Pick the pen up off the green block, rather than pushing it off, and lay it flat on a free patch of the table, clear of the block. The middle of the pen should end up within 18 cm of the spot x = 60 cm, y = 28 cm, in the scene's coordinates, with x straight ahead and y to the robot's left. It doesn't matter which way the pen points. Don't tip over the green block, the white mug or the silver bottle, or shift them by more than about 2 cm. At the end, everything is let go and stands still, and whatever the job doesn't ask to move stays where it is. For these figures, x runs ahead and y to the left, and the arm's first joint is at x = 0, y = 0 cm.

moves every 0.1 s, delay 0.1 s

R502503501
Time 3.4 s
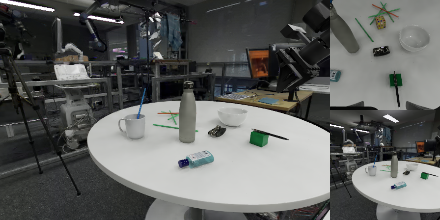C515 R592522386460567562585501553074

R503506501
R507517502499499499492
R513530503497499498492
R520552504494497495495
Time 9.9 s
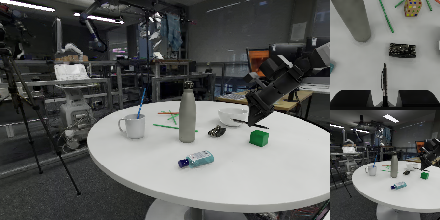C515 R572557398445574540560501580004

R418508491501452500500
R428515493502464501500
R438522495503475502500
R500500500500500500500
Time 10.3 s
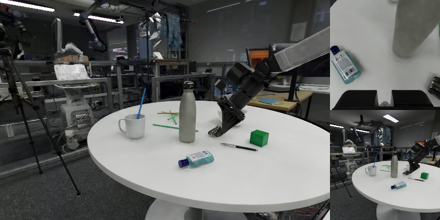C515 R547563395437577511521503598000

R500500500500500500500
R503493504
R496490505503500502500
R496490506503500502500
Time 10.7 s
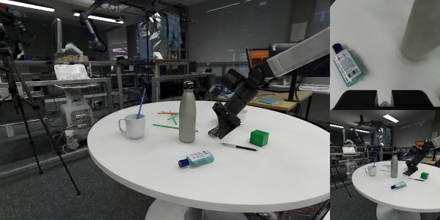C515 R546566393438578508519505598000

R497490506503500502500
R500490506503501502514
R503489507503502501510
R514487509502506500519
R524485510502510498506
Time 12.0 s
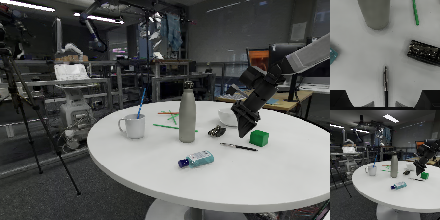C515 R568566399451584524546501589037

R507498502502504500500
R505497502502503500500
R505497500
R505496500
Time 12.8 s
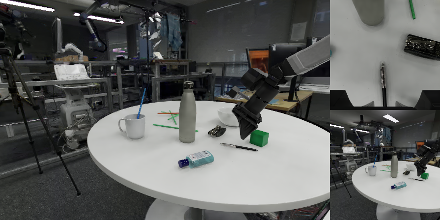C515 R570568398453584526549500587037

R501497502
R501499501
hold
hold
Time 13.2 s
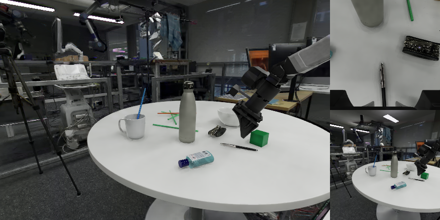C515 R570566399453584528550500587037

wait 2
R500504501
R499507501
R497517502
R494526502
R494532502
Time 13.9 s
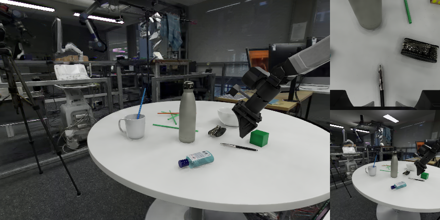C515 R569567400451582530550498586037

R494538499495500497500
R496535496495500496500
R497528495495499497500
R498521495496499498500
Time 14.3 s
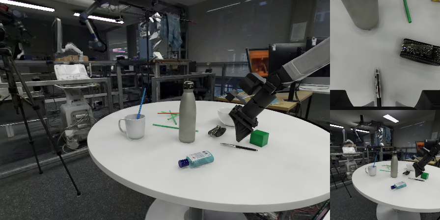C515 R568572402451582531551498586037

R498518495497499498500
R499518495496499497500
R500518494496499497500
R499518494496499497500
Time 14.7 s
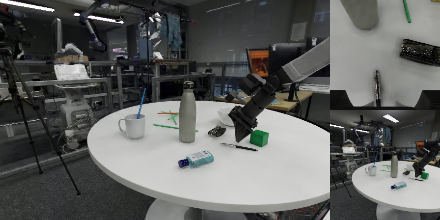C515 R567572403451581531551498586037

R499518494496499497500
R499514494497499498500
R498507496
R498501498
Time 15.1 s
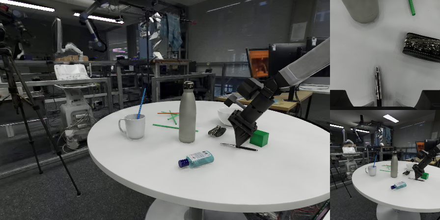C515 R568577402453583529551499586037

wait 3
R500503497499499499500
R500506495498497499500
R500508493497496499500
R501509492497495499500
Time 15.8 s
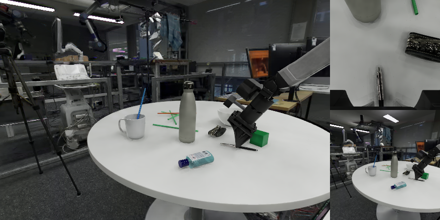C515 R567578401453584528551500586037

R500506493497495499500
R500503494498496500500
R499502496499496500500
R499502496499496500500
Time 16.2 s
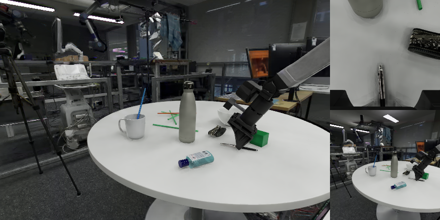C515 R568579400454585526550501587037

R499502496499496500500
R499502496499496500500
R499502496499497500500
R499502496
R499501496498498500495
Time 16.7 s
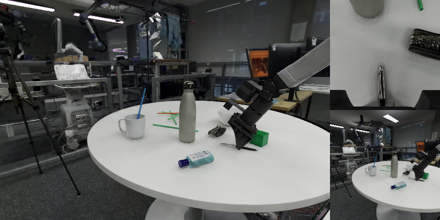C515 R568579400453585526549500587037

R499501496498498500495
R500500498499499500466
R499500498499499500469
R499500498499500501484
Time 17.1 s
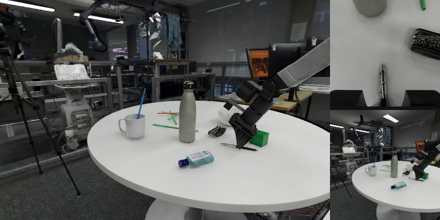C515 R568579400453585524547501588012

R499500499499500501494
R499501499499500500494
R499500499499500501494
R499500499
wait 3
R499497500500500501494
R498494501501500502494
R497485503503500503494
R495475504506500505494
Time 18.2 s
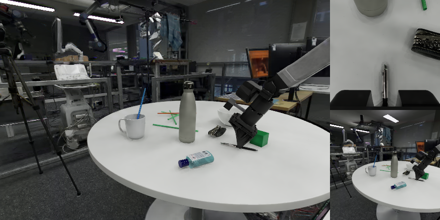C515 R567579399452585523546502589006

R491463505507498505494
R487450506508495504494
R471445503508488504494
R455441508511482505494
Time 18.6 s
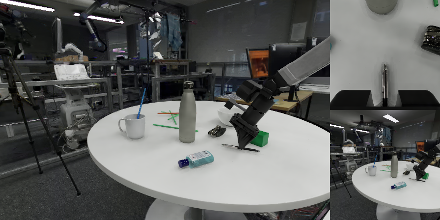C515 R566577395452586516543507590006

R442451506511479505494
R439470501509477502494
R446496499505484499494
R453510499504490498494
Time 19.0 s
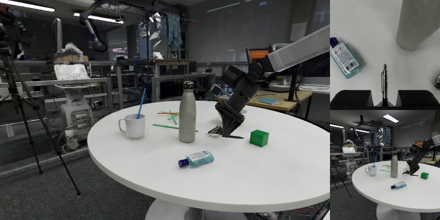C515 R548565392446584507521506598006

R468515505505496499494
R478515510506500500494
R488511515507502501494
R492509517507503501494
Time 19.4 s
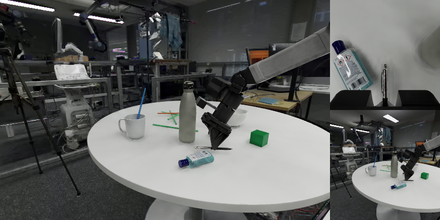C515 R539575388448586499513508599006

R496504516507503501494
R498504514507503501494
R500502512506503500494
R503503510505503499494
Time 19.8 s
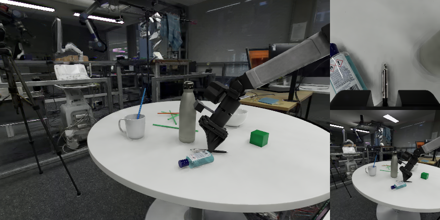C515 R537578390446584501513506599006

R503501509505503498494
R503500510505503498494
R502499510505503499494
R502499510505503499494
R502499509505503499494
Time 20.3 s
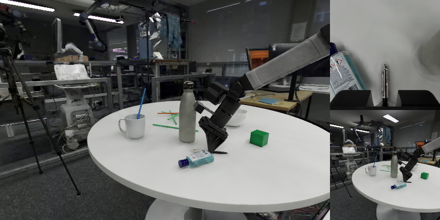C515 R537579390446584501513506599006

R502499508504503499494
R502500508504502499494
R502500508504502499494
R501498505505502499523
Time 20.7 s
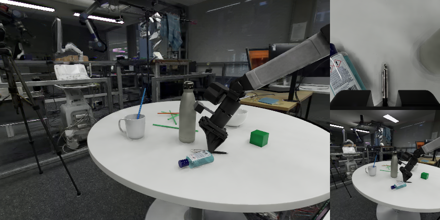C515 R537579390446584502514507599006

R500496502505502499523
R500495503505502500521
R502493509506502500500
R503483510507502502507
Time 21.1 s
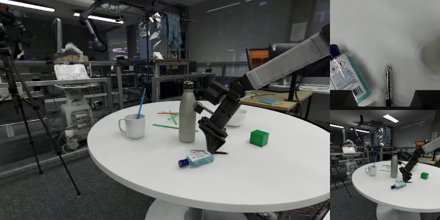C515 R536579388446584502514507599030

R503472511508502504507
R511457510510502507520
R518442508512502509515
R529432506511501509519
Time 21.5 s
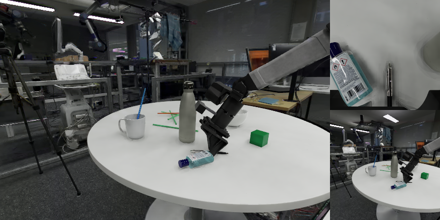C515 R538577387445584504514505599050

R536429508510501507512
R538441507508501505513
R536455503505500504506
R526469500504498503506
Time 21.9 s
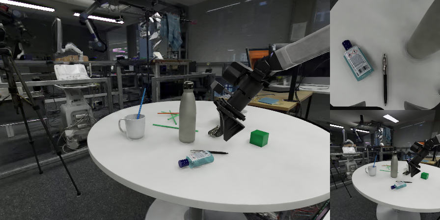C515 R548561388442580511517499599070

R518476500503498502500
R510480501504498503500
R506481502504498503500
R505481503504499503500
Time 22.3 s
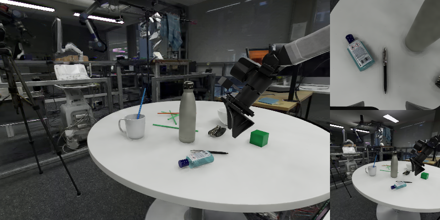C515 R553558387442581509516500599073

R504480504505499504500
R504480505505500504500
R504480505504500503500
R501482505504500503500
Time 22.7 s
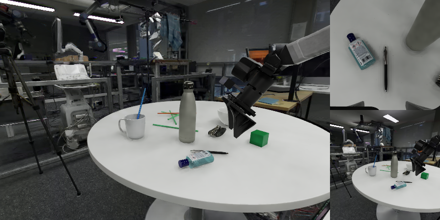C515 R554557386441580510516499599073

R500488503503499502500
R499494502
R499497501
R499498501
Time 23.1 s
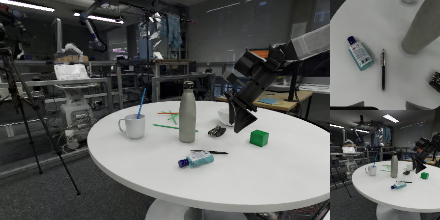C515 R555554387440579512515497599073

R499498501
R499498501
R499498501
R499498502
R499498502
R499498502
R499499501
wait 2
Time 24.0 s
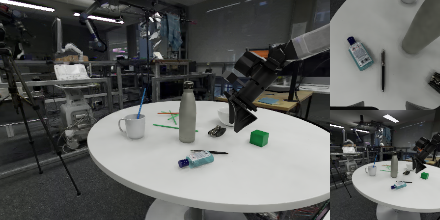C515 R555554387440579512515496599073

hold
hold
hold
hold
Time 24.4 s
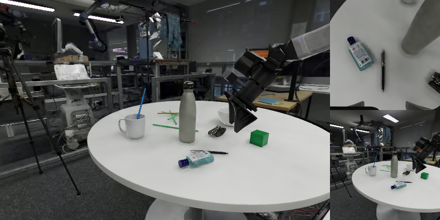C515 R555554387440579512515496599073

hold
hold
hold
hold
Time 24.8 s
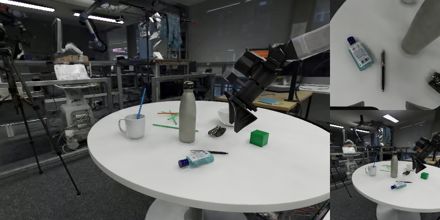C515 R555554387440579512515496599073

hold
hold
hold
hold
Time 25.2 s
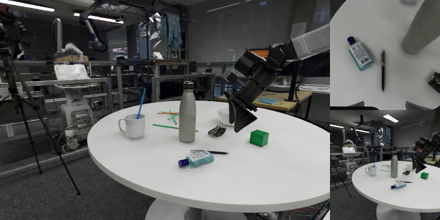C515 R555554387440579512515496599073

done
